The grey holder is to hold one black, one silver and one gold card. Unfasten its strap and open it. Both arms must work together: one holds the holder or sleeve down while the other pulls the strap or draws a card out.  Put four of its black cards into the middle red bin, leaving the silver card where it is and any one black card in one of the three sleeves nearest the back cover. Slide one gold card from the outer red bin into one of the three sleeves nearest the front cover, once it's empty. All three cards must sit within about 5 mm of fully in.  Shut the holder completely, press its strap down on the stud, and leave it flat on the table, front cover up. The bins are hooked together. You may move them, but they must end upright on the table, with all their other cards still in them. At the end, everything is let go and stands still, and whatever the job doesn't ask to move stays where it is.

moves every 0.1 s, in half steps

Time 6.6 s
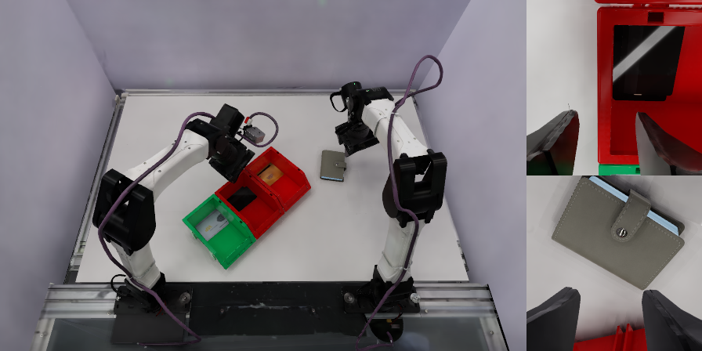C559 R566711394523595519529512405036 L479714372529593524571496430036

R495562490479548533500 L495574503
R492560487477546533500 L499568502
R488548484481536528500 L501552504
R488546484482534526500 L503532505503502499470
R487544481482532524500 L501518504503502499470
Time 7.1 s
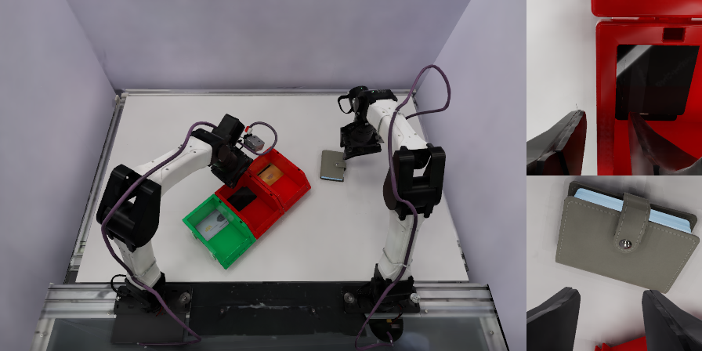C559 R567717396514598511506510401036 L479722372528593523571496430027

R489548482480532523500 L499514502503502499480
R489546480480524519500 L498514499
R490544478480522517500 L498514499
R490540478482520517500 L498514499
R490540478482522517500 L499514497
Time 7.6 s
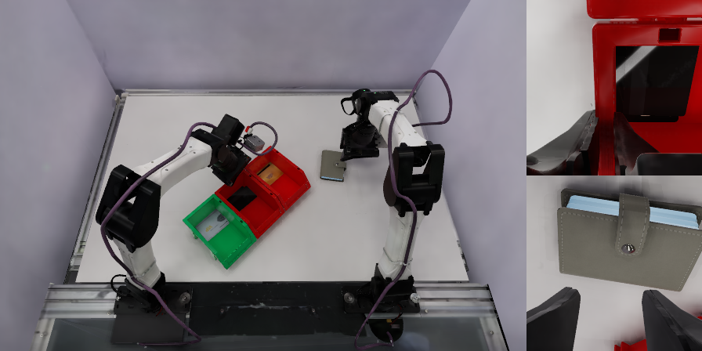C559 R567721396507600506491507401036 L479722372529593524570497429010

R493544477482522517500 L499514497
R493548477480522517500 L499514497
R491544476483516516500 L499514497
R490536478483512514500 L499514497
R489530476484508510500 L499514497
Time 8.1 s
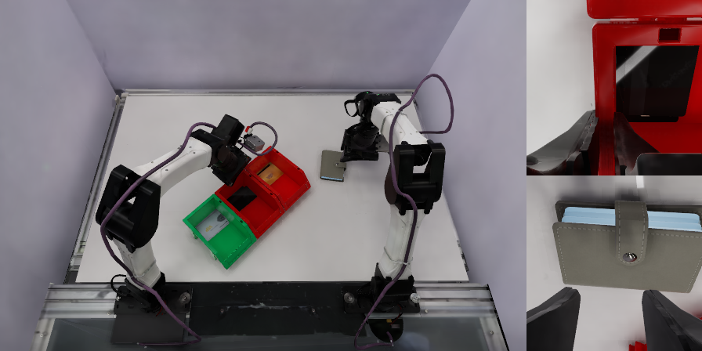C559 R567723397502600504483504402036 L479722372529593524570497429010

R489528476485506508500 L499514497
R491528476485504508500 L499514497
R489528476485504508500 L499514497
R491526476487502507500 L499514497
R494518479490502505500 L499514497
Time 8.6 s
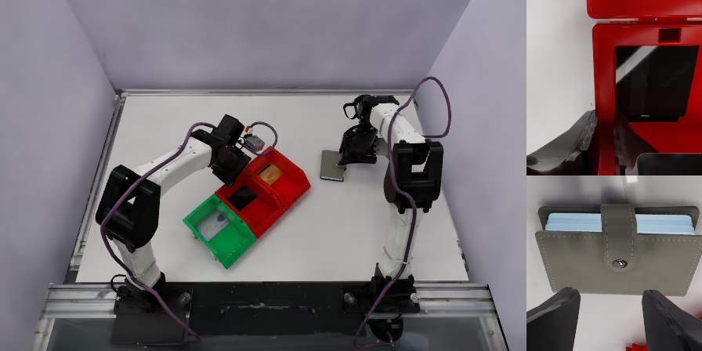C559 R566726395499600499481499402036 L479722372529593524570497429010

R498506487493502502500 L499514497
R499498496 L499514497
R503496497 L499514497
R503496499 L499514497
R504494501 L499514497
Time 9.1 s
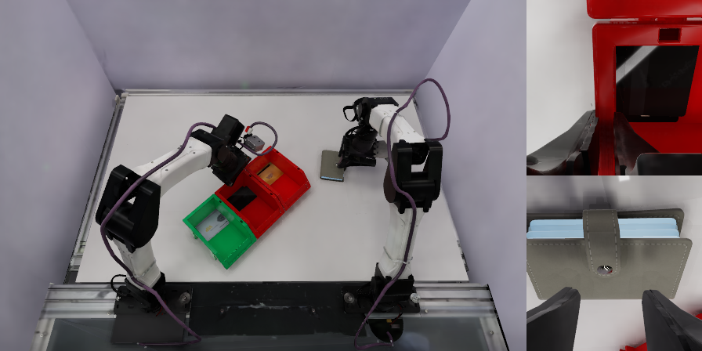C559 R565727393498600496480496402036 L479722372529593524570497429010

R501494503 L499514497
R501494504 L499514497
R500494506 L499514497
R500494506 L499514497
R500496506 L499514497
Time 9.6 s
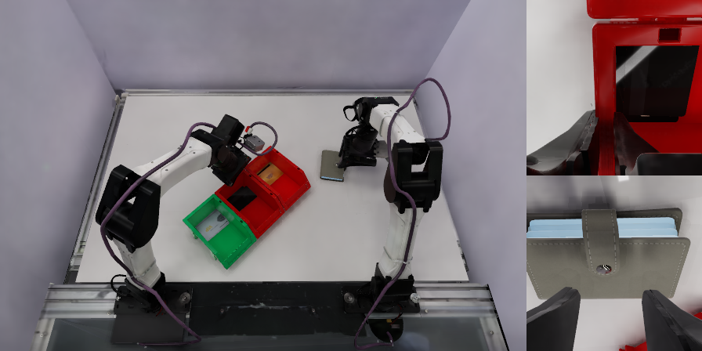C559 R566727393498600496480496402036 L479722372529593524570497429010

R501498504 L498514499
L499514497
L499514497
R505518506 L490508505
R508536509 L482502511
R508544507 L463502524
R509550505 L444500537
R507548498 L431502546
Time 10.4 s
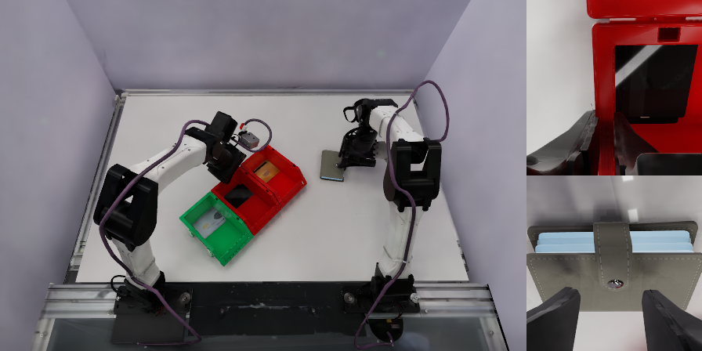C559 R566730395498600497479497402036 L475722375531592524571495430010

R503544497 L426500550
R502536494500498500476 L425500552
R502528494500498500476 L424500550498504506500
R502522492498498499482 L423500545498506506500
R504520495 L424500543496506505500
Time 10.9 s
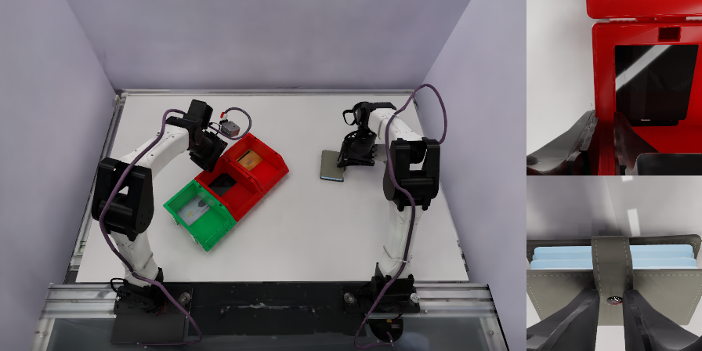C559 R566733395498600497479497402013 L461722386531591526572496431010

R504520495 L424500541496506505500
R503520497 L424500541496506505500
R504520495 L428500536496506505500
R504518495 L436500530494506505500
R504518495 L447500523494504505500
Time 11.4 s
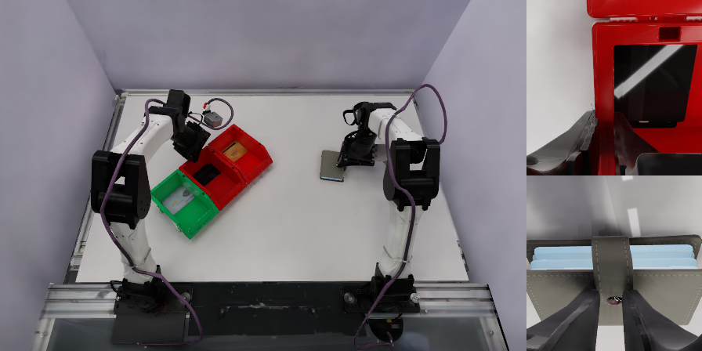C559 R566733395497600497479497402013 L449723394531591526572496430010

R504518495 L465498512494504505500
R504518495 L470498508494504505500
R504518495 L473498506494504505500
R504518495 L470498509494502505500
R504518495 L470498509
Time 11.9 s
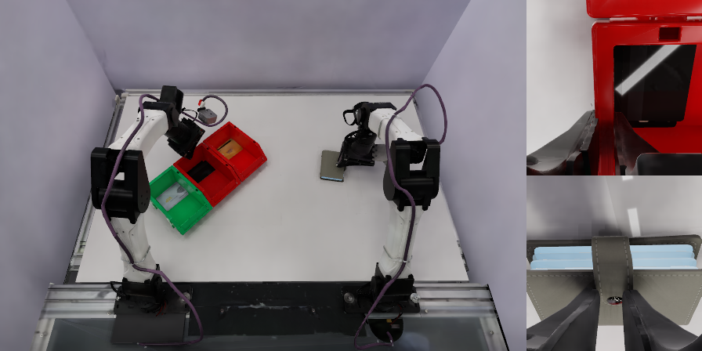C559 R566733395497600497479497402013 L445723397531592525571496429010

R504518495 L470498508
R504518495 L472498508
R504518495 L472498508
R504518495 L475498507
R504518495 L478498504
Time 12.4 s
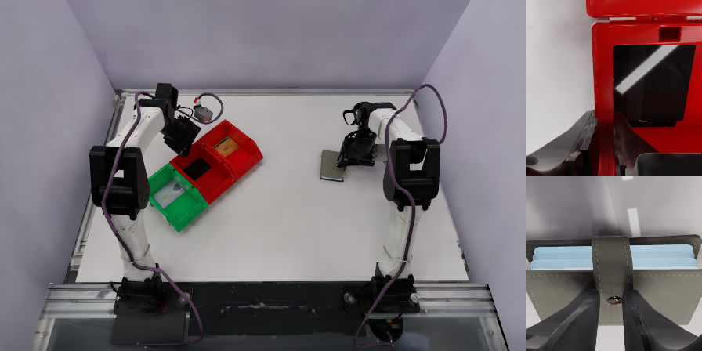C559 R566733395497600497479497402013 L442723399531592525571496429010

R504518495 L484498499
R504518495 L486498498
R504518495 L488498498
R504518495 L488500498
R504518495 L489498496
